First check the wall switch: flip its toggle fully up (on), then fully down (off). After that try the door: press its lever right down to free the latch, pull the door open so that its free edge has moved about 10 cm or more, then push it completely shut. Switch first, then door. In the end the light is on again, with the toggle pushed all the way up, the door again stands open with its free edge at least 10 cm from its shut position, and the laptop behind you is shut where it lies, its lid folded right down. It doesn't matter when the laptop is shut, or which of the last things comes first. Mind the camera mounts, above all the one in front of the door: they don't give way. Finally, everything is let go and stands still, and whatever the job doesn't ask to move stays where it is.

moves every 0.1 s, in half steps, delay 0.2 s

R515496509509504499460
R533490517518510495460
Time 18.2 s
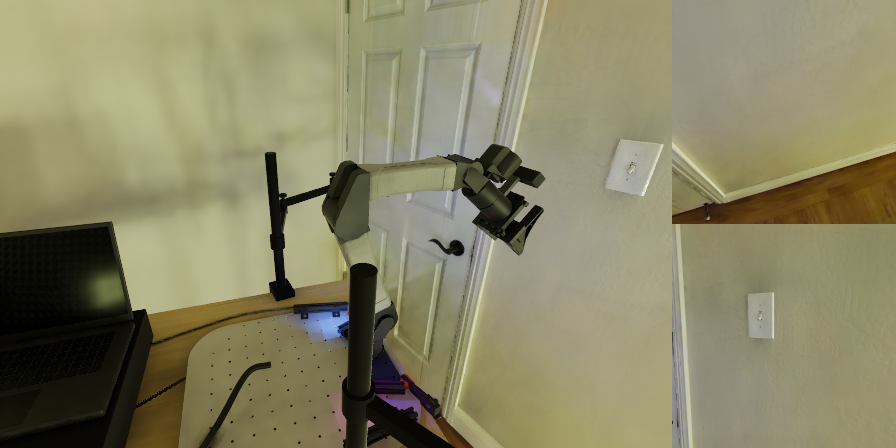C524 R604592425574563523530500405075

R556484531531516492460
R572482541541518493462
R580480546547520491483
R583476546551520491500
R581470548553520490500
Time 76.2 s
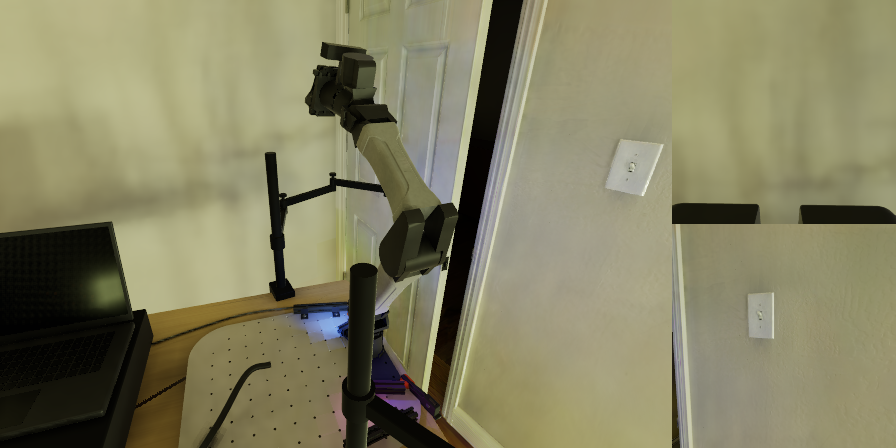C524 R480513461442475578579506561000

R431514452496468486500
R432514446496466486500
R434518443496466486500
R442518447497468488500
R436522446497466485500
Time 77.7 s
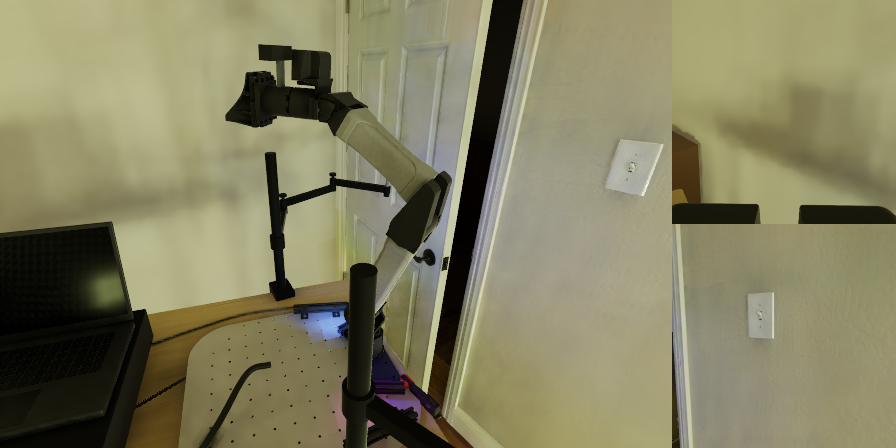C524 R440520432403495522522496597000

R446544457499466479500
R444552458497464478500
R443558456496462476500
R451550458499464479500
R454552458499466479500
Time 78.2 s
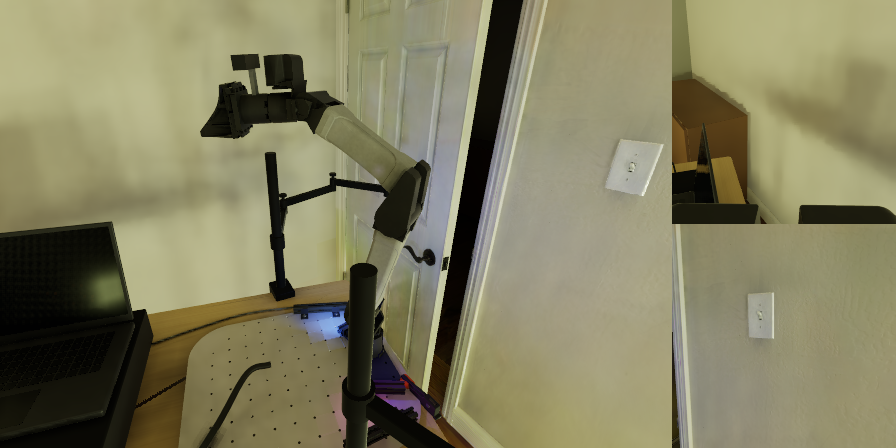C524 R428528425400506502501496600000

R461548461497468481500
R466542462497470485500
R471538466497474485500
R480532473497480488500
R484526475498482489500
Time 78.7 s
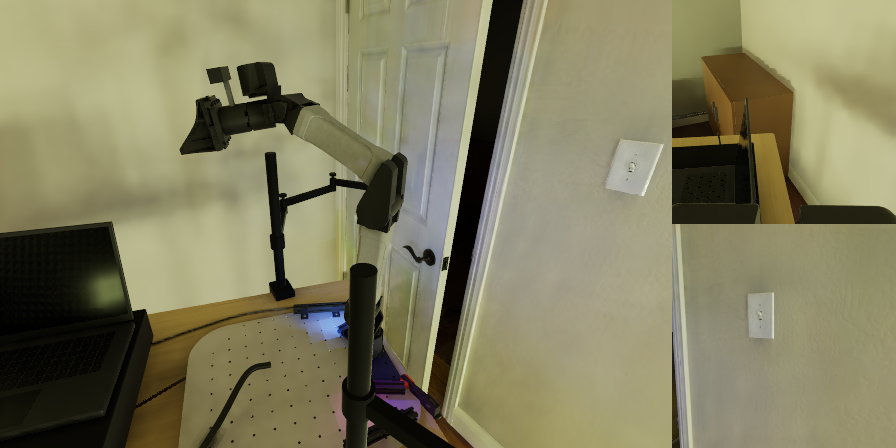C524 R420536421402515485484498599000

R488524477497484492500
R489522479497486492500
R487522480497486492500
R485522481499488491500
R486524483498488489500
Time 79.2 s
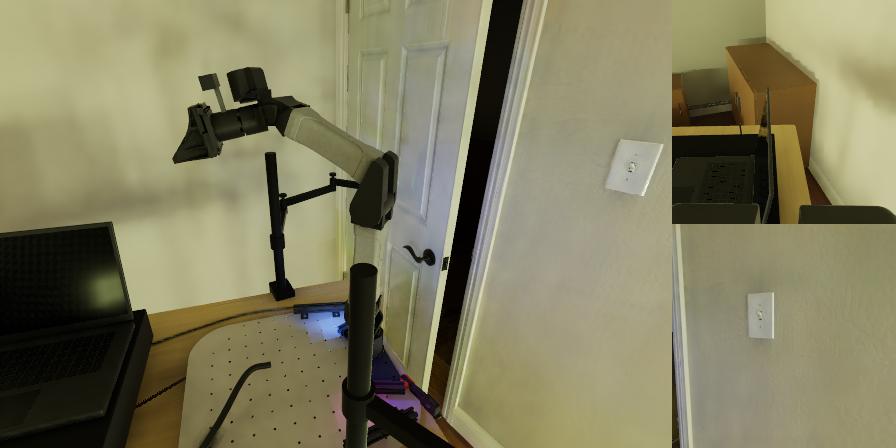C524 R417539418405518476476500597000

R489520483497490492500
R496516486498492494500
R498512489498494494500
R498512489498494494500
R499512491498496494500
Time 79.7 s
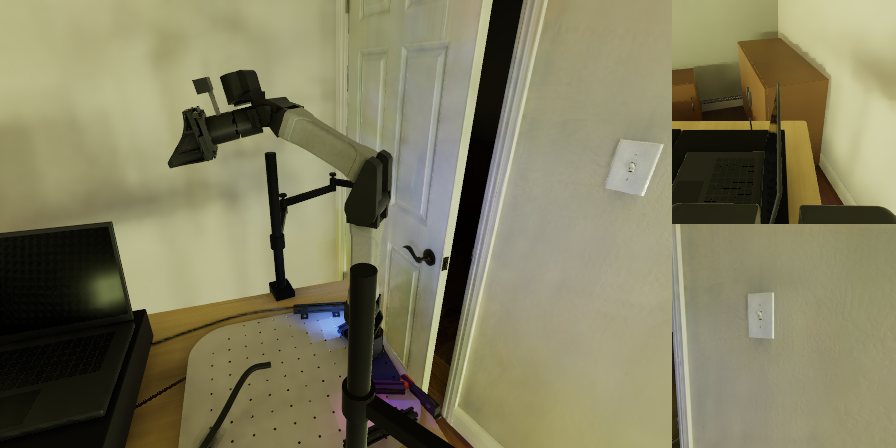C524 R416541416406520472472501596000

R499512491498496494500
R498510494
R498508497
R499504498
hold
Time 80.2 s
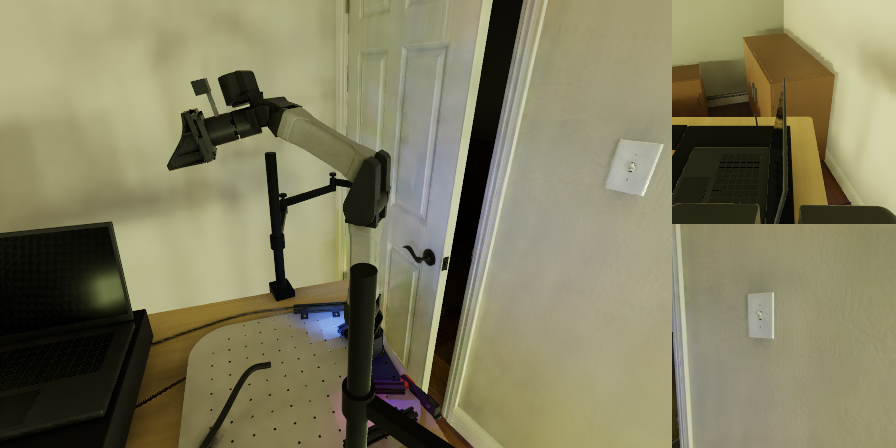C524 R415542415407522470470503595000

hold
hold
hold
R482520502501494504500
R463544505497488507500
R452558507498486508500
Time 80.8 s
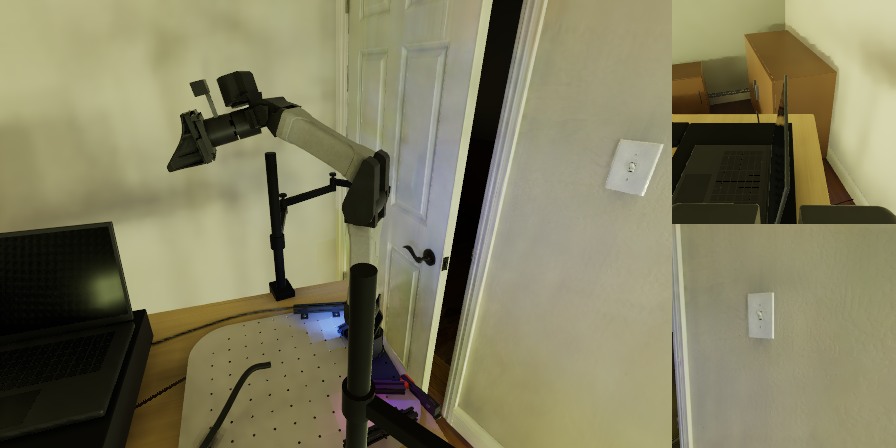C524 R415543415407522469469503595000

R447566510497484509500
R442558514500484514500
R439556516499482517500
R436560515499482517500
R436562515498480518500
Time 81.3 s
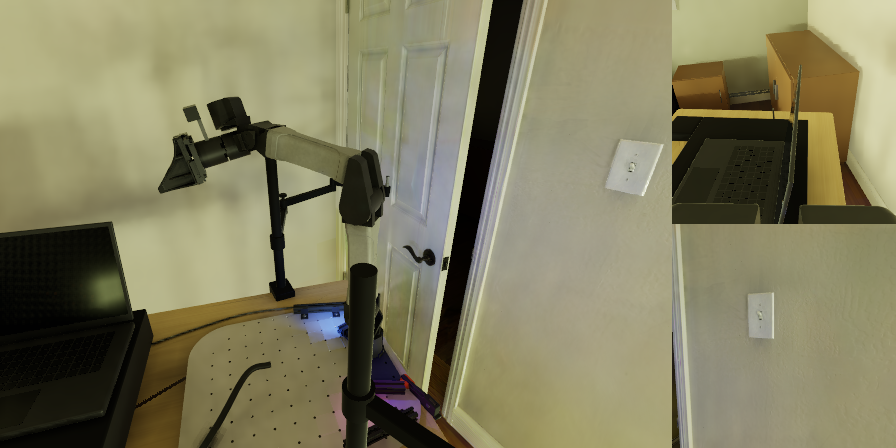C524 R406557415411519459459505591000

R439562516496482517500
R438558511496482517500
R437556510498484516500
R437554505497486514500
R432548494498490511500
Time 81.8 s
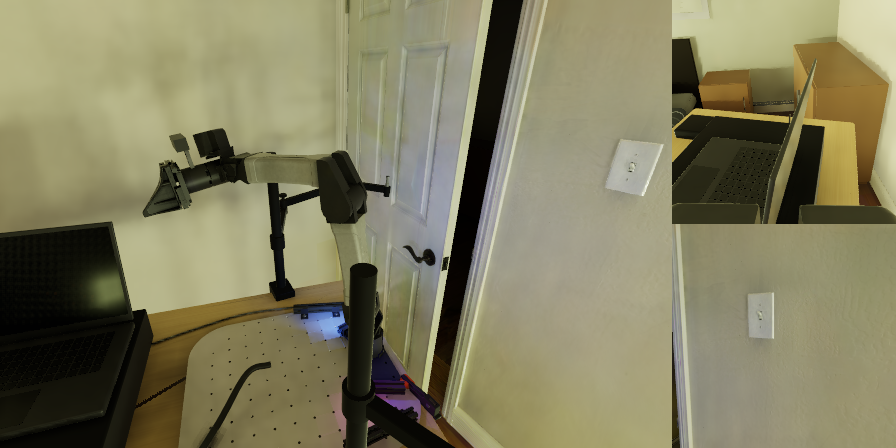C524 R394570416416513447448505585000

R429540482497492509500
R432526473498494508500
R429508465501498509500
R428498463502502511500
R438494474501506509500
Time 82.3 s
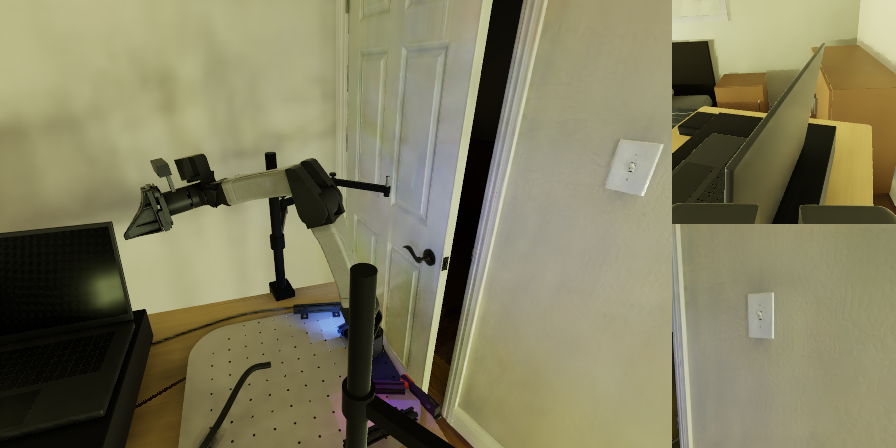C524 R381582412420511441441506581000

R458496472501508504500
R477498472499508498500
R490494470499508498500
R500492467498508497500
R511490447497506492500
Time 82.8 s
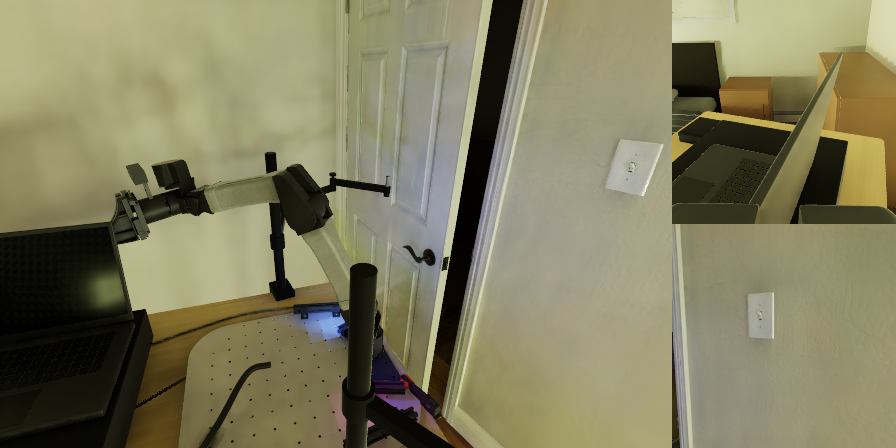C524 R374582404420510440440504580000

R524488420497502488500
R528488422497500488500
R535492403495496484500
R538500397494496480500
R539504403495496477500
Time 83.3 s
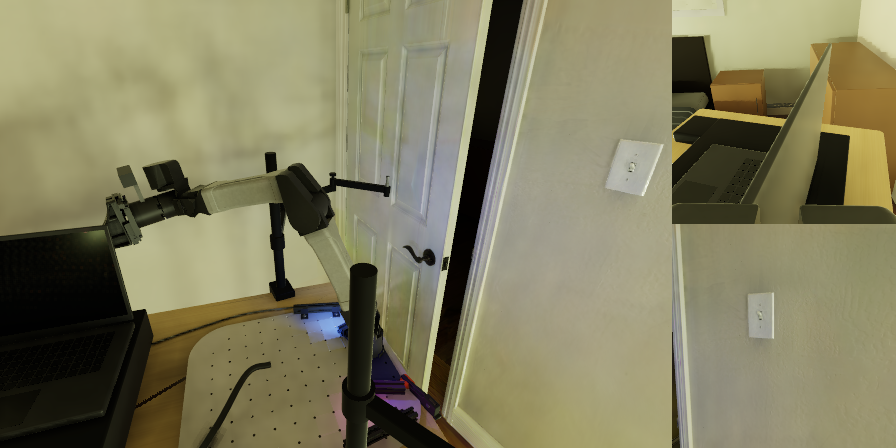C524 R374582397419514443444506582000

R543514401494496476500
R542524403494498473500
R543528408494498473500
R543540408493498471500
R543552412494500468500
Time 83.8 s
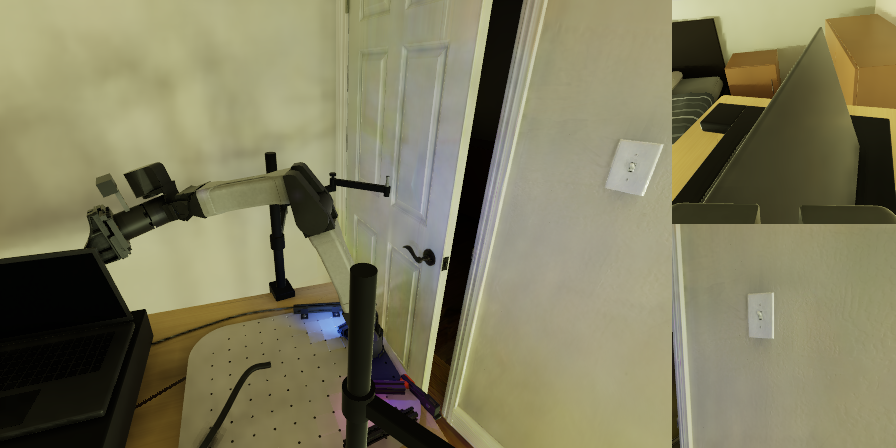C524 R379584379422524442443513581000

R541554421495502470500
R539562432495502470500
R538568437495504470500
R535572444495504470500
R532584450495504467500
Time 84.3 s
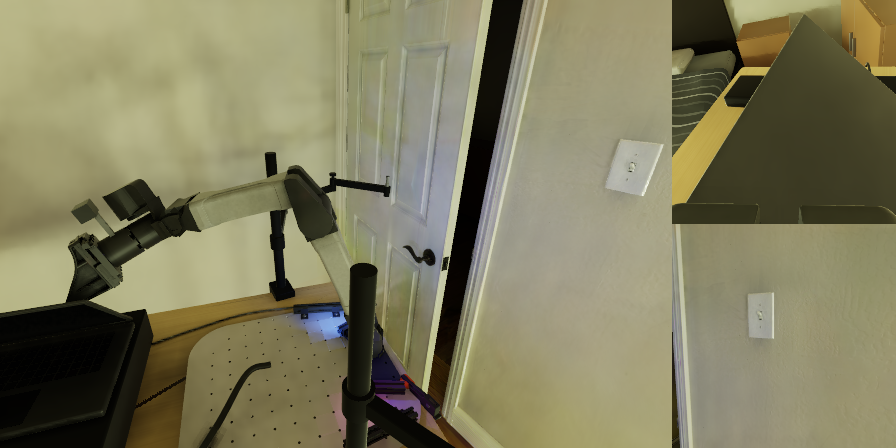C524 R383594364427534440444522580000

R528596458497504466500
R524598470498506468500
R519604481500506467500
R517602489501508468500
R517598496502508470500
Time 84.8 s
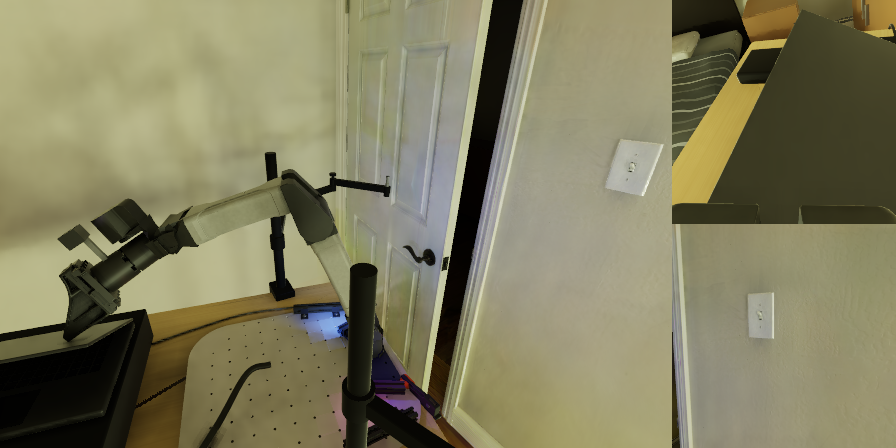C524 R387603355432541439447529579000

R517596504501508473500
R517596508504508476500
R517598511503510479500
R515596512504508481500
R512590511504508483500
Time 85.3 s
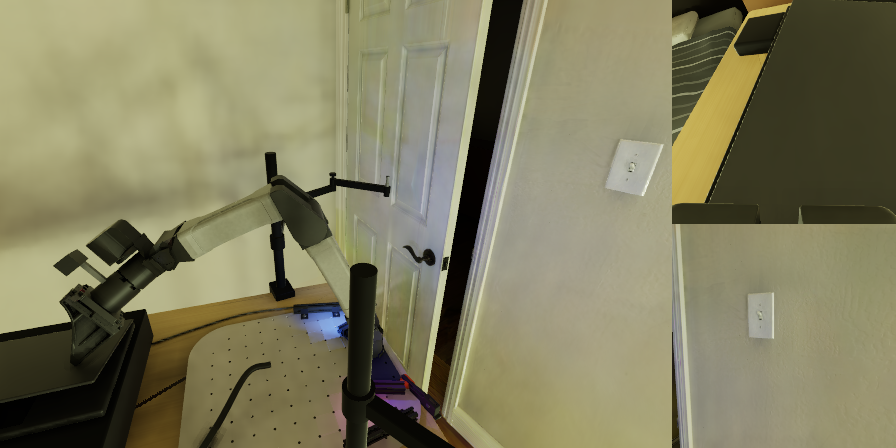C524 R389613353436547439450534579000

R508570509502508489500
R509562511502508492500
R507554510502508492500
R509560511503508491500
R512564511504508488500
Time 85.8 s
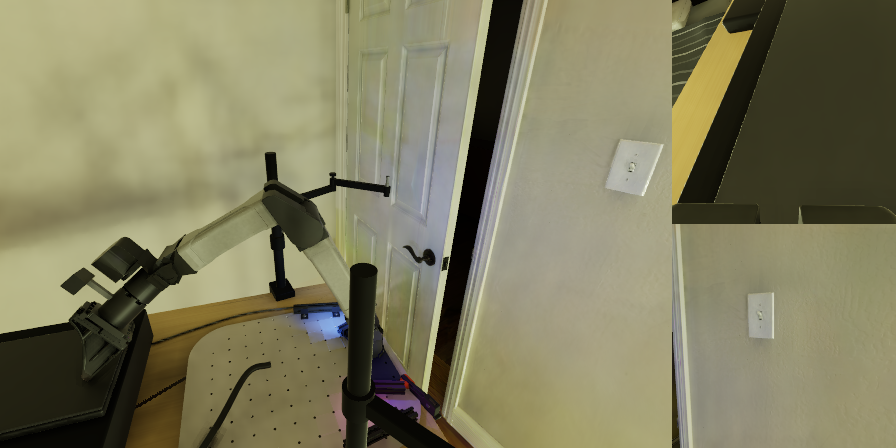C524 R390621354438550440452536580000

R512564511504508488500
R515570512506506487500
R518576512505506485500
R519582511506506484500
R520584513505508482500
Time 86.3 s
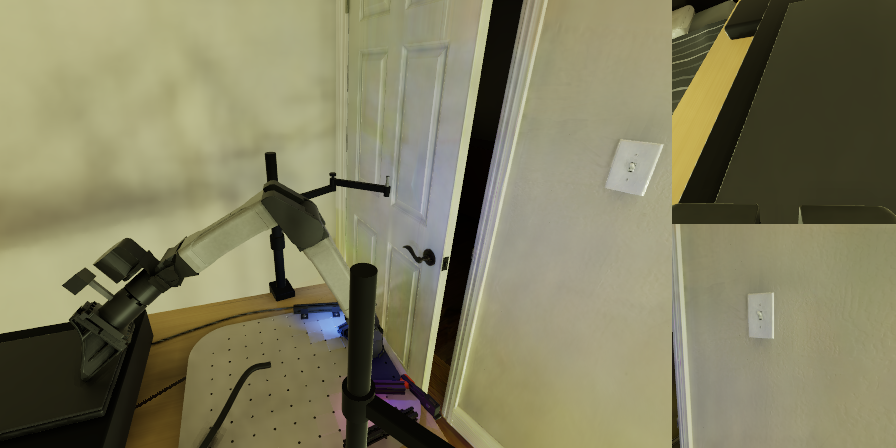C524 R389621353437547439451536579000

R520584513507508481500
R522584512506508480500
R523584514507508478500
R523584514507508478500
R523584514507508478500
